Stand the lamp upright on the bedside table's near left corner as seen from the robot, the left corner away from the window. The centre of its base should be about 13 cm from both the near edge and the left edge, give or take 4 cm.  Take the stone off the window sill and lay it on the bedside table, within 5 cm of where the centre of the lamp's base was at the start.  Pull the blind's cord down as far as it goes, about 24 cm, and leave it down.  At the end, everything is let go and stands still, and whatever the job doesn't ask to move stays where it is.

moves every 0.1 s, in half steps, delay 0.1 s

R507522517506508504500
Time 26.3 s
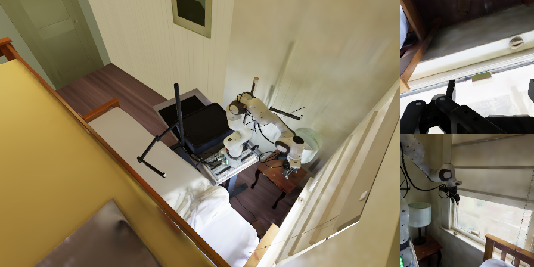C551 R663852434513597479585500552087e570753522

R515544535515518509500
R522566550521526510500
R527576558525530514500
R528566552525528512500
R530564550527530510500
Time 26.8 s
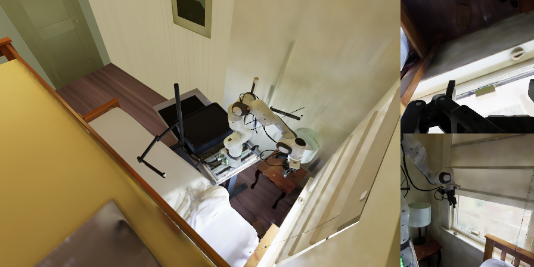C551 R664862441506599486590500543087e573753519

R534562550529532510500
R532556546527530508500
R534558550529530508500
R534562554531532508500
R532556550529530506500
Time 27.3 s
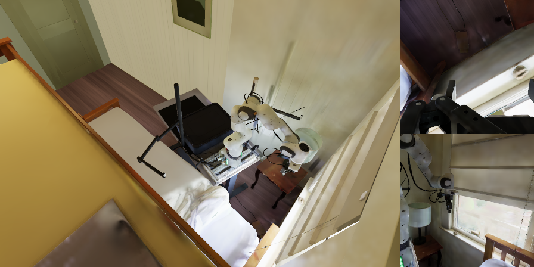C551 R668874450500600500596500527087e581752510

R532560552529530506500
R534562556531532506500
R534556552528530504500
R538560553528530502500
R540564555528532500500
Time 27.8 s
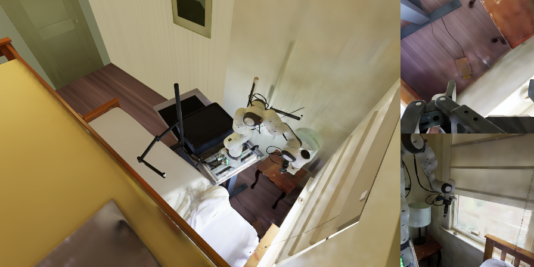C551 R672886460498599517600500509087e588754500

R542560549526528498500
R542564551526530498500
R544566555528532498500
R544560551526530496500
R544564553526530496500
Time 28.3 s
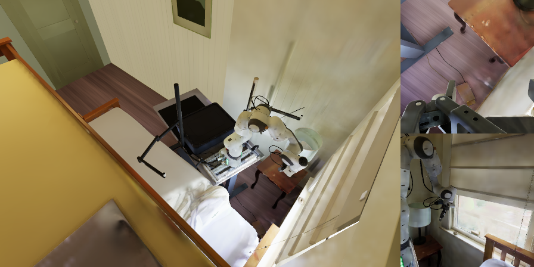C551 R676899471503594534600500490087e596758489

R544568553526532494500
R542562549524530494500
R542566551523530492500
R542568551525530490500
R540562545523526490500
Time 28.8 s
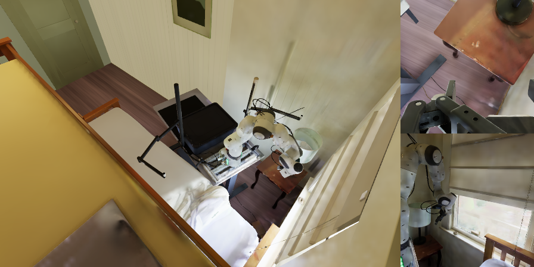C551 R681910480512588545596501473087e603763481

R538566545525526488500
R540568547525528488500
R539562541523526486500
R541566543523528486500
R544570545523530484500
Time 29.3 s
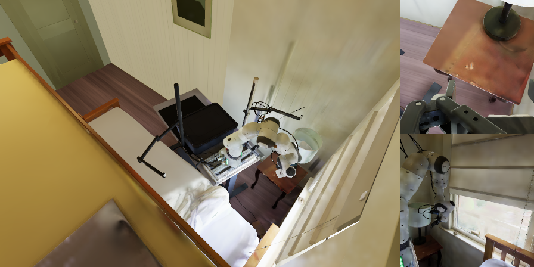C551 R685922489524580554590501457087e609772469

R543566541521528484500
R544570545523528482500
R548572546523530482500
R547566540521528482500
R551570542521530480500
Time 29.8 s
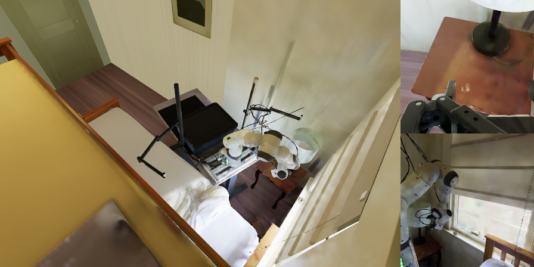C551 R689933499540570559582501443087e612788453

R554574544523532480500
R551568540521530480500
R553572542521530480500
R558574544519532481500
R557568542517530481500
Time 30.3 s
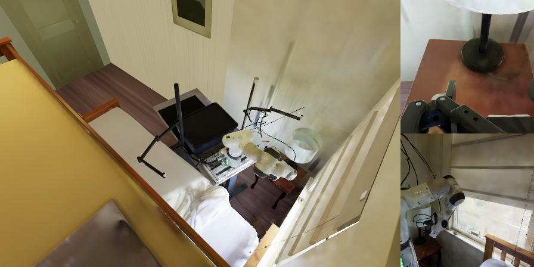C551 R695944508557557559571501430087e610814439

R560570544513524481500
R562576543511518483500
R564578545509512485500
R553564538505508490500
R555562540503504492500e561556541
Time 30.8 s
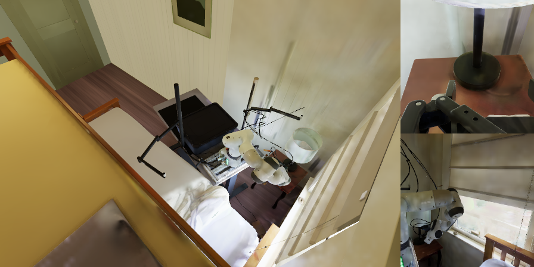C551 R703955517569545556562501422087e612835437

R559562540503502492500e570548551
R563562541503500492500
R555554536504500494500
R553548532506498494500
R548540526506498494500e560518556
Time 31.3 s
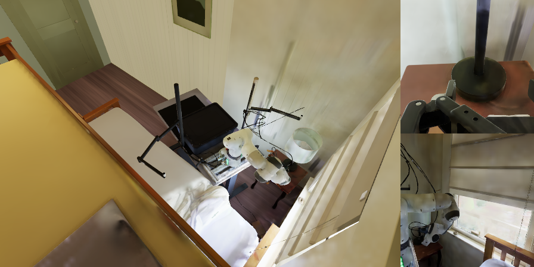C551 R712965525572540557562500422087e622844444

R544536519506500496500e558510554
R537532517
R533524517504498498500
R531518514
R525518508e541494543
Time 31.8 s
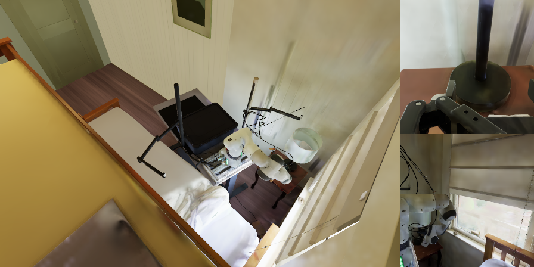C551 R718970529572537558563500422087e629848451

R521518506504500498500e541492543
R519518507
R521512508
R522506504
R518502499e529482532
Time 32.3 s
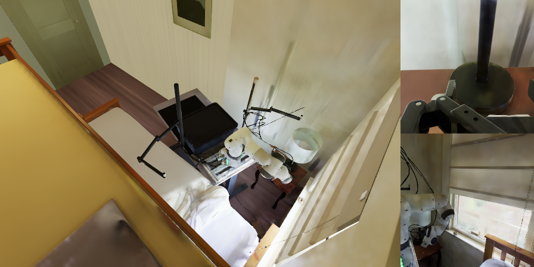C551 R721973532572535559563500423087e633849456

R512502495e524482526
R508502495
R508498495
R508494493
R508494495
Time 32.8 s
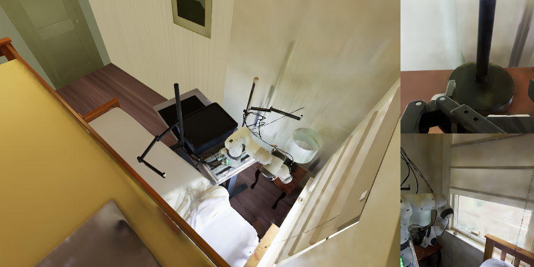C551 R722974532573535559563500422087e635849458

R504494498
hold
hold
R494502500
R494502500
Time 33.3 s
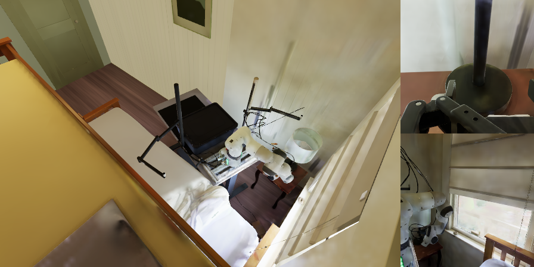C551 R723973531573535559563500422087e637846460

R494502500
R496500502
hold
hold
hold
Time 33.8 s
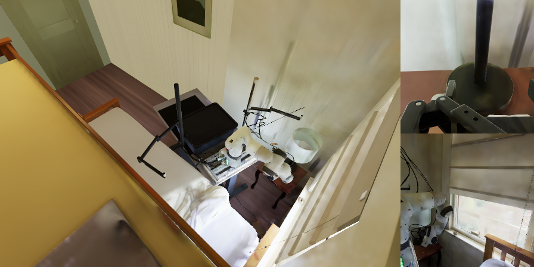C551 R722973532572536559563500423087e637846460

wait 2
R523508516502500498500
R545518535
R558526546
R571538561e545540587
R573546565e550542602
R573546561
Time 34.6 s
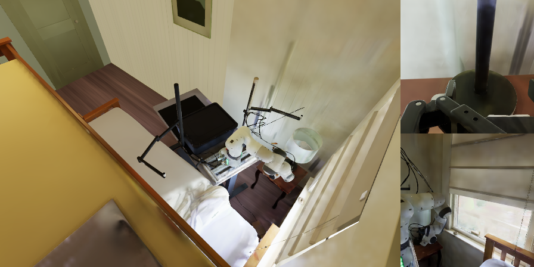C551 R729974537573533559563501422087e639849465

R558540544
R550536530
R542536519e524524572
R537538513e521520571
R533534515
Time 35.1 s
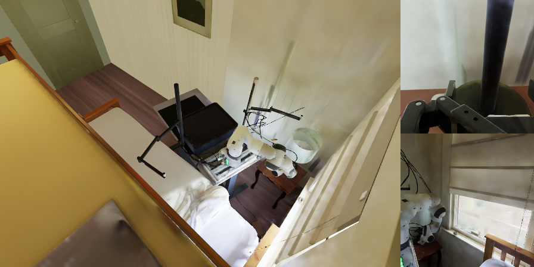C551 R737977545573533560563501422087e645853477

R532528520
R529522518
R525524514e512516555
R523526510e512514555
R521526512
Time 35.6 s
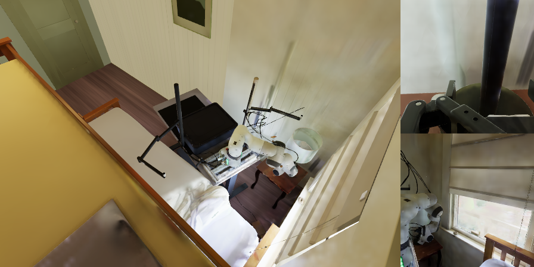C551 R741980547573533559563501422087e648854485

R517520515
R515516511
R510514505e504510530
R506516502e502510524
R504516502
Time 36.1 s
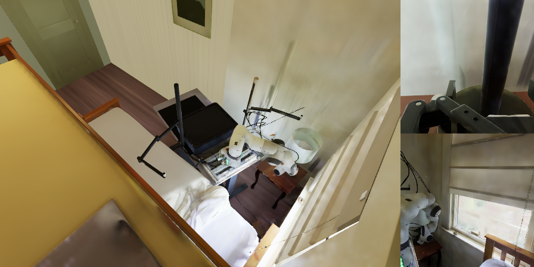C551 R743981549573534559563501422087e649855490

R504514504
R504510504
R504508504
R502506502
R500506500
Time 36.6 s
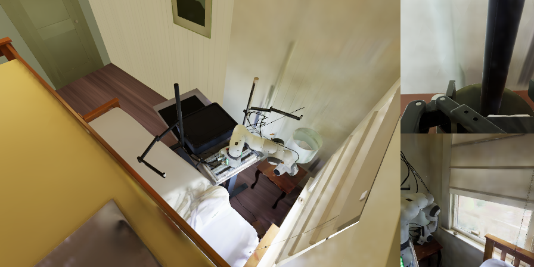C551 R744982549573534560563501423087e649855492

R500504498
R500502496
hold
hold
hold
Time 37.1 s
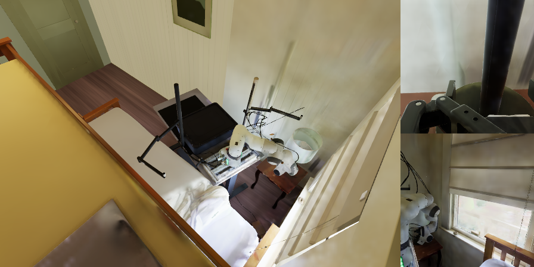C551 R744983549573534560563500423087e649856492

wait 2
R498498500500500498460
R498498500500500498460
R498498500500500498460
R498498500500500498460
R498498500500500498460
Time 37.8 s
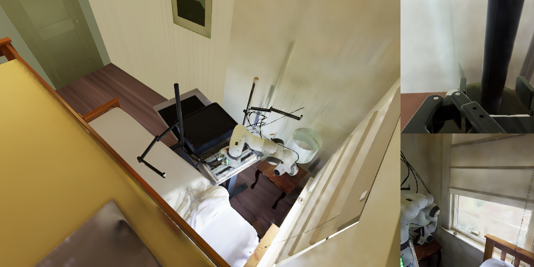C551 R744983549573534559563500423058e649856492

R498498500500500500460
R498498500500500500460
R498498500500500500467
R498498498500500500473
R498498498500500500473
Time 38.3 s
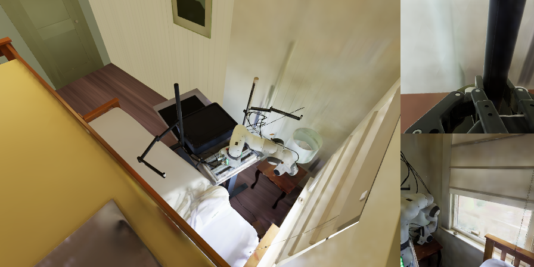C551 R744983549573534560563501423027e649856492

R498498498500500500473
hold
hold
hold
hold
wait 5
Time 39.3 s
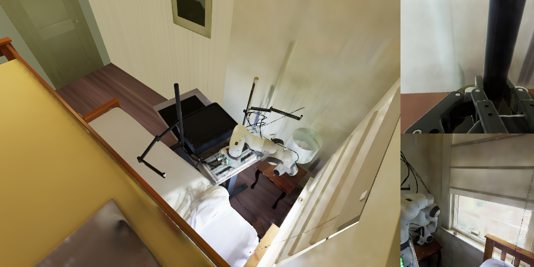C551 R744983549573534559563501422027e649856491

hold
R500476502
R498452502
R479428516500496500490
R464402529500492500490
R452402550500486498490e515394485
R445406564502480496490e516402495
R445418568502478494490
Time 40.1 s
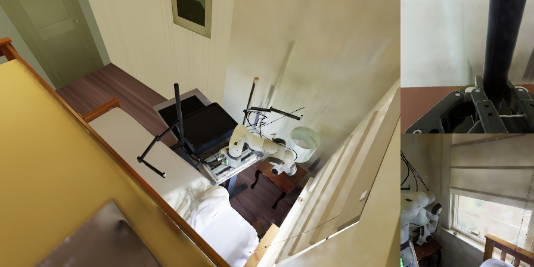C551 R734979552569537562566501425027e650849487

R441430571503476492490
R441438573505474492490
R451442566507476489490
R462458559507478489490
R476470552507480489490
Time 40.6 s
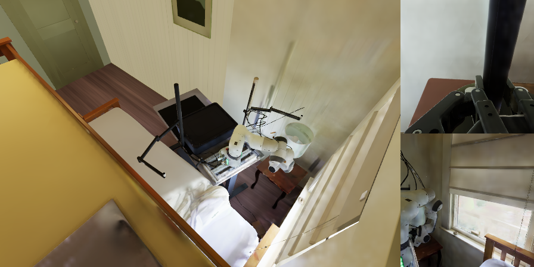C551 R721978560562539568573502432027e650844487

R487476545505484490490
R503484538507488489490
R515488533507492489490
R522490530509492489490e507510538
R530490528509494489490e507512538
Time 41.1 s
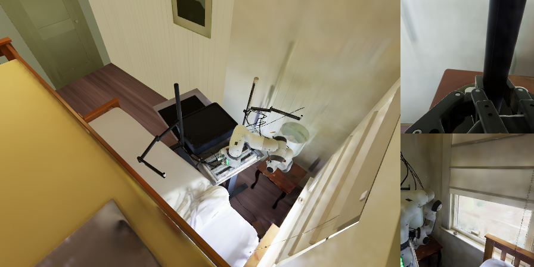C551 R713982563558540571577502437027e651845489

R534486527509494489490
R536488527507496491490
R534492525508496493490
R532498524508496495490
R530504522508496495490
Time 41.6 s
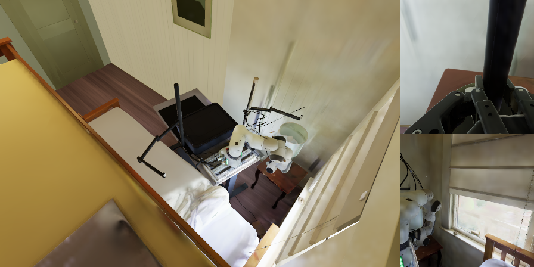C551 R714982564558537572578500437027e651847491

R528502522508496495490e505514544
R526502522506496498490e505510542
R524500522506496498490
R524500522
R522500522
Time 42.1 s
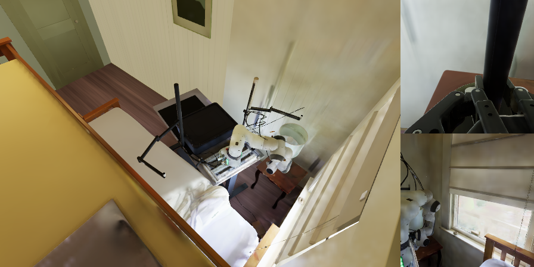C551 R715983564559535573578500438027e651848493

R522500520
R520500521
R515500515
R511500511
R506500506
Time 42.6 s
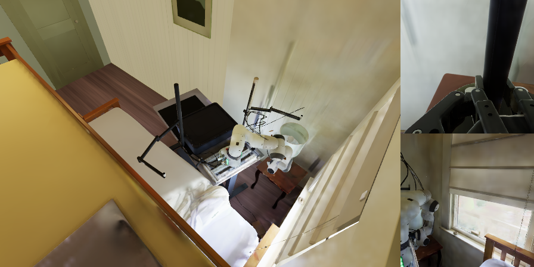C551 R717983566557534574579500439027e652848496

R504500502
hold
hold
hold
R502500498500502500524
R502500498500502500524
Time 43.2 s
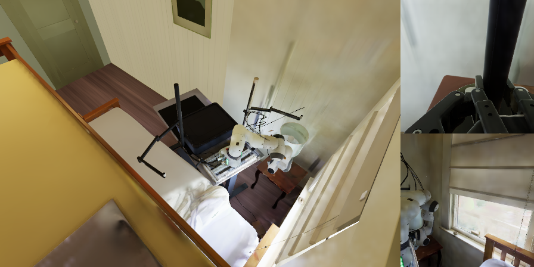C551 R718983567557534575579500439027e652848497

R502500498500502500524
R496506496498500500516
R490510495496498502506
R487510493
R489510493
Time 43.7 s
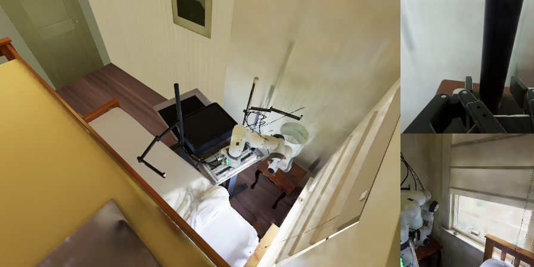C551 R719982568558532574578501438051e652848497

R489508493
R492506495
R494504496
R496500498
hold
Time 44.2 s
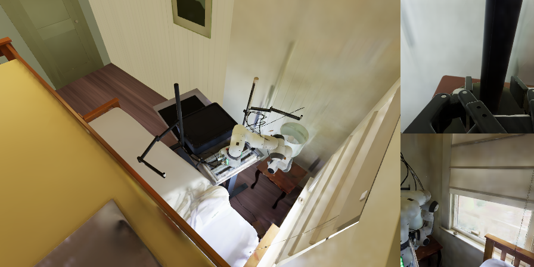C551 R718983567558534574579501438051e652849496

R480488477498500500537
R464476455494502502537
R467476456494502502533
R463464441494504502524
R463456433492504503514
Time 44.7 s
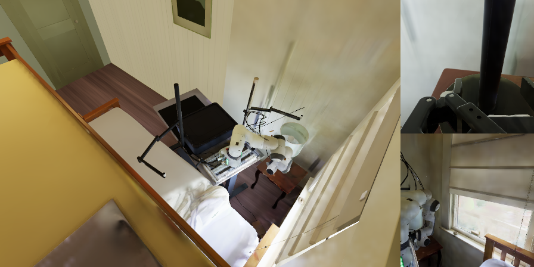C551 R715983562558536573578501437078e651846493

R456452423490504505500
R465456440492504503500
R467454434492506505500
R469454430492508505500
R468454420490510507500
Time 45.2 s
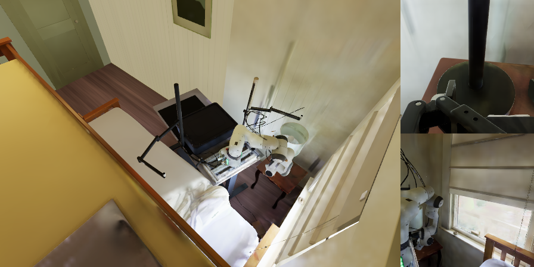C551 R708978549559541569576501435087e650836485

R475460434490510505500
R480458427490514507500
R482458423488520507500
R483458413489524509500
R487462429488520507500
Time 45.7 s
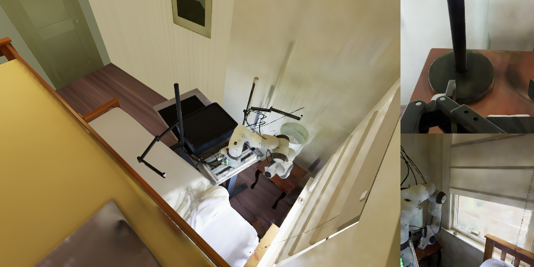C551 R705974536562547562570502429087e649828480

R488460425490520507500
R492462420489520509500
R495462410489524511500
R498464428491520509500
R500462426491520509500
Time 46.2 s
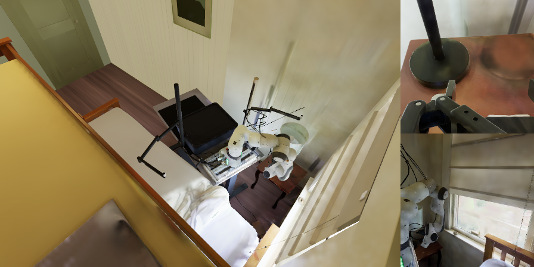C551 R703971521566555551560501420087e646820476

R500464422493522511500
R501464410491526511500
R502468428495522508500
R504466423495524510500
R504466421495524512500
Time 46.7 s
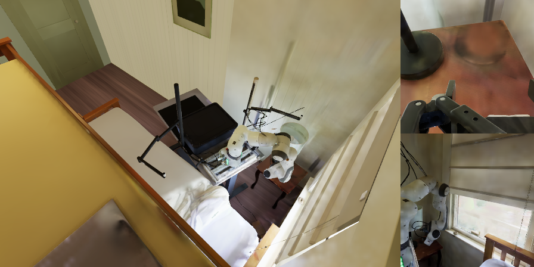C551 R703967506569561539550500413087e643812473

R505464411495528514500
R506466427497522510500
R508464425499524508500
R508464419501526508500
R507464409501530508500
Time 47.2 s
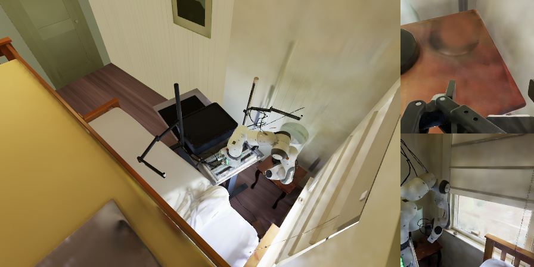C551 R703964492569567528538500407087e640807472

R506468425500524504500
R510466423500526502500
R510466421500528500500
R511466413502532500500
R510470427502526500500
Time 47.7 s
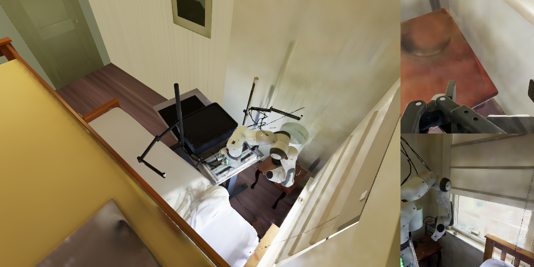C551 R704960477570569517523500403087e637803470

R512468423502526500500
R514468417502528500500
R517466408502530500500
R518470424500526498500
R520470420500526498500
